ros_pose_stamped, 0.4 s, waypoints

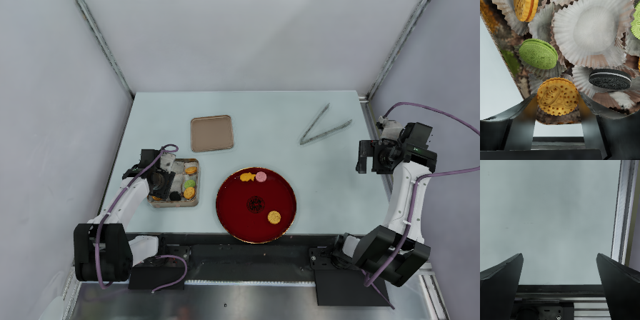R 254 -399 201, 56 0 -83, 1 -100 0, 85. L 220 338 62, 38 11 -92, -22 -95 -21, 47. Camera -169 6 959, 51 3 -86, 2 -100 -2
right_pose: {position: {x: 0.2540, y: -0.3992, z: 0.2012}, orientation: {x: -0.955, y: -0.003, z: -0.295, w: 0.002}}
right_gripper: {position: 0.0850}
left_pose: {position: {x: 0.2202, y: 0.3378, z: 0.0620}, orientation: {x: -0.971, y: 0.127, z: -0.183, w: 0.083}}
left_gripper: {position: 0.0470}

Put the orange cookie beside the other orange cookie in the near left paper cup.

right_pose: {position: {x: 0.2537, y: -0.3985, z: 0.2005}, orientation: {x: -0.955, y: -0.003, z: -0.297, w: -0.002}}
left_pose: {position: {x: 0.2205, y: 0.3366, z: 0.0682}, orientation: {x: -0.972, y: 0.127, z: -0.181, w: 0.083}}
left_gripper: {position: 0.0620}
